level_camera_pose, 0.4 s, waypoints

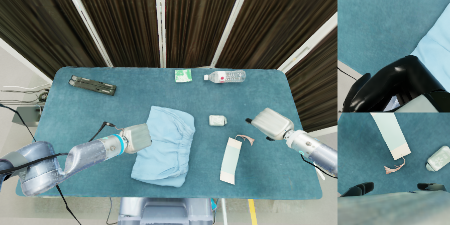R 361 576 148, 9 99 -10, -65 13 75, 78, tips -21 80 133, -31 146 140, -33 76 90, -45 76 72, -61 78 61. L -132 561 88, -40 91 -6, 86 40 31, 75, tips -3 80 132, 10 144 141, 18 75 89, 32 78 73, 50 79 67. Camera 751, 0 93 36, 100 0 0
R590644287509599490435513575078t500500500i500500500m500500500r500500500l500500500 L467640272460591494586540531075t500500500i500500500m500500500r500500500l500500500

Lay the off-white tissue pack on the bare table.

R590644287509599490435513575086 L463639272460591494586540531082t500501499i500499500
